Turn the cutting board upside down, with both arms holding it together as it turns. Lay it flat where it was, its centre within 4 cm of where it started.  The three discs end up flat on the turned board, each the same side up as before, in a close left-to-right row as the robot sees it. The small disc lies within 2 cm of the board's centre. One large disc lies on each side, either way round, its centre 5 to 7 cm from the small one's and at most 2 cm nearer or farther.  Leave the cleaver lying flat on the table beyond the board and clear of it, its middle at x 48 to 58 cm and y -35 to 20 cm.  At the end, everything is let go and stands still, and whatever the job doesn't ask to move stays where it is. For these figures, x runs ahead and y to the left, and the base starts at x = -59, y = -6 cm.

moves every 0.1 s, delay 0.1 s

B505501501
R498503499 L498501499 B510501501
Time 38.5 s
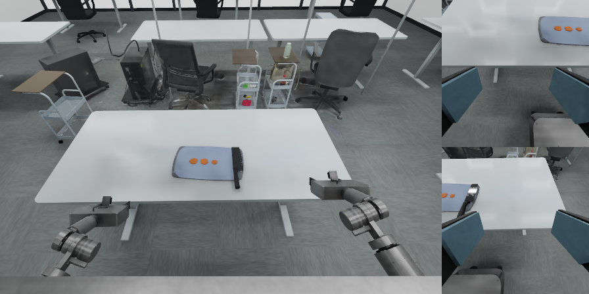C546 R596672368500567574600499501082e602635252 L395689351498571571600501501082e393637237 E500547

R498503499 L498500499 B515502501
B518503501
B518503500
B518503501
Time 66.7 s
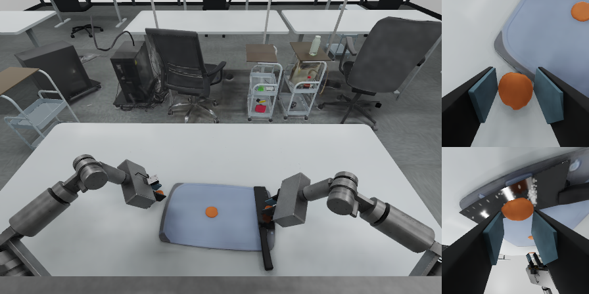C546 R540670338451585520462500407032e618620278 L442670353543587524549500413043e380620281 E500547

R513501500 L487501504500494500500
R514501500 L487502504500494500500
R514501500 L486502505500494500500
R508501500 L493501502500497500500
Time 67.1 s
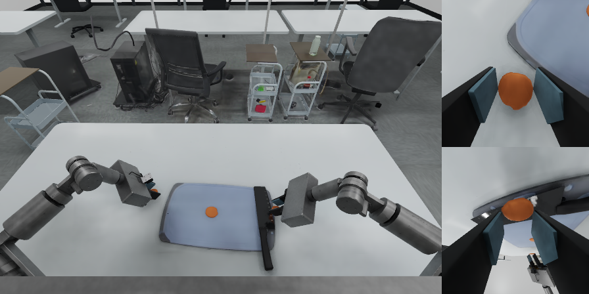C546 R546670338452585520462500407032e622619276 L436671355541587528557500418043e378621280 E500547

R508501499 L493502502500497500500
R512501499e505503493 L489504504500495500500
R515501500e506502492 L487505505500494500500
R509501499 L492504503500496500500
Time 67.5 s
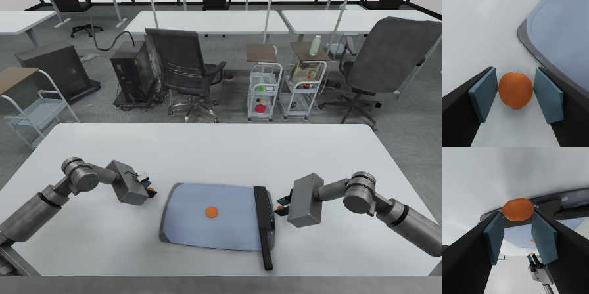C546 R550670338451585520462500407032e624619275 L433671357539587531561501421043e377621278 E500547

R509501500 L496508501
R512501499 L497512500500499500500
R514501499 L497514500
R509501500 L499509500
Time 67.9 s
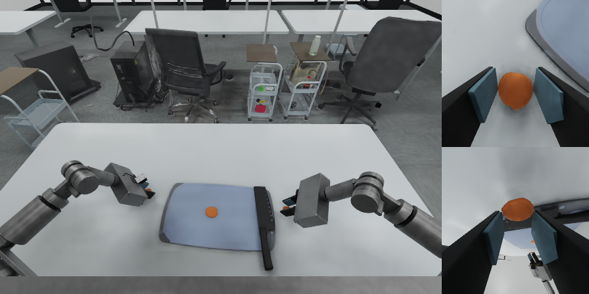C546 R554670337451585520462500407032e627619273 L430675357538587532564501423043e377622277 E500547

R507502500 L500507499
R508502500 L500508500
R508502500 L500507500
R507502500 L500506500
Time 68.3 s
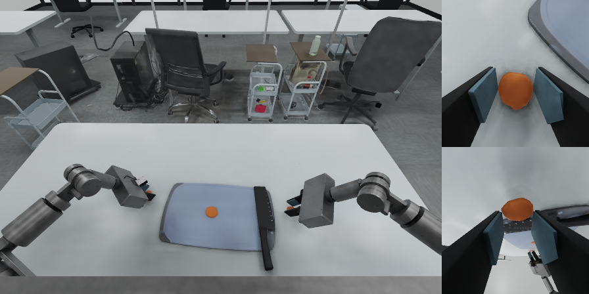C546 R558670337451585520463500407032e629618272 L430678357538587532564501423043e377623276 E500547

R509504499 L500504500500499500516
R511506499 L500501500500499500516
R508509500 L500500500500500500506
R505512500
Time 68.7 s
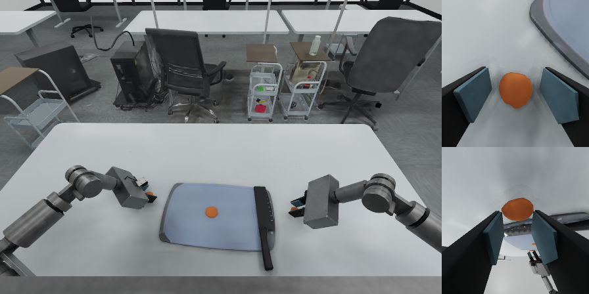C546 R562672337451585520463501407032e631618270 L430679357538587532564501423058e378623276 E500547

R502512499 L501495499
R501512499 L501489499
R500513500 L501487500
R500511500 L501489501
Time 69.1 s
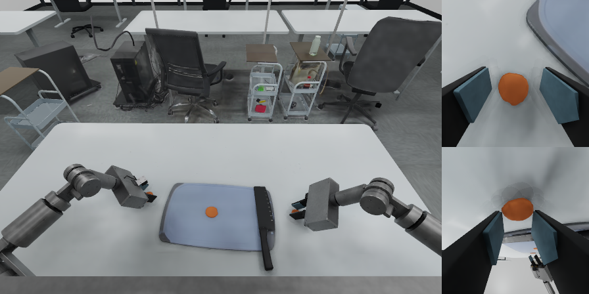C546 R563677337452585520462501407032e631619269 L430676357538587532564500423058e378623276 E500547

R500506499500500500516 L504491499
R500502499500500500516 L508492498
R500501500500500500507 L511495497
L512497496
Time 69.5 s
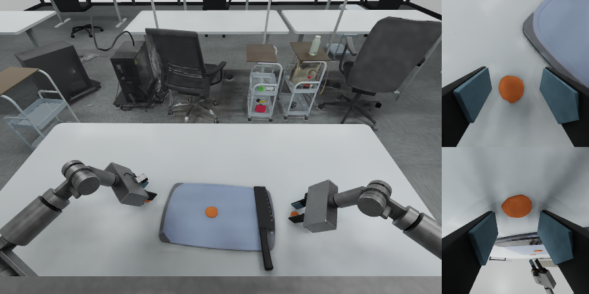C546 R563679337452585520462500407048e631619268 L432672356538587532565501424058e378623277 E500547

R499496499 L513498496
R499490499 L513499496
R500489500 L514499496
R500489501 L513499496
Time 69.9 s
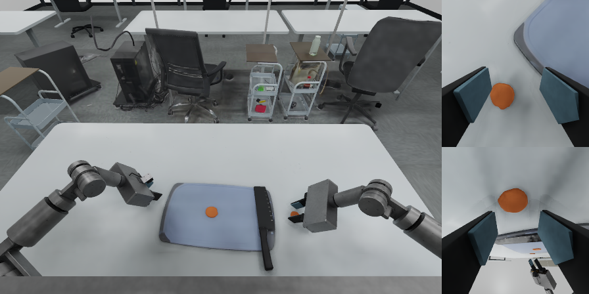C546 R562677337451585520462500407048e631619269 L438671355538587533565501424058e381624277 E500547

R500489501 L513499496
R500489500e498502500 L514499495
R500489500e498502500 L514499495
R498490500 L513499496
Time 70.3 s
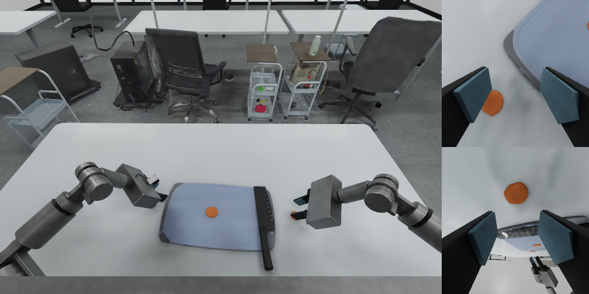C546 R563671337452585520462501407048e632618269 L444670353538587533565501424058e385625277 E500547

R499492500500501500500 L511499497
R499493500500502500500 L509499497
R496494497500505500500 L510499496
R494495496500507500500 L512499496
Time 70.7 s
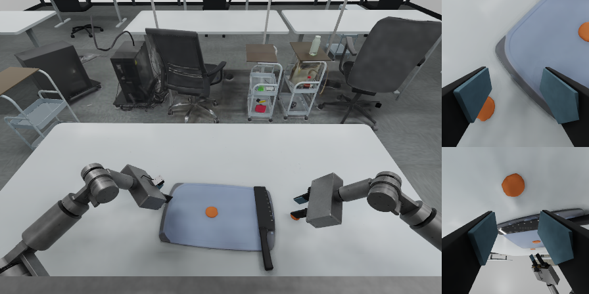C546 R562668337452585522459500409048e631619269 L448670352538587533565501424058e388626277 E500547

R491498494499509500500 L513499496
R490499494499511500500 L514499496
R490499494499510500500 L514499495
R494500495499507500500 L509499497
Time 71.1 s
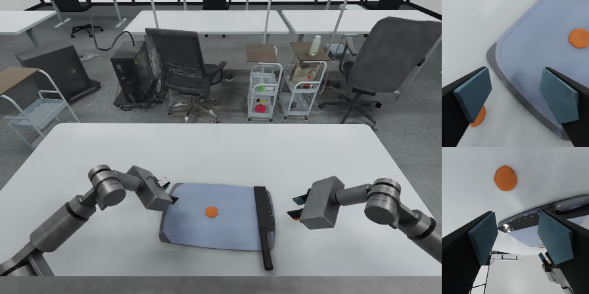C546 R559666335456586528446500416048e628621267 L453669350538587533565501424058e392627277 E500547

R493500495500507500500 L509499497
R491500494499510499500 L512499496
R489500492499511499500 L514499496
R492500496500507500500 L509499497
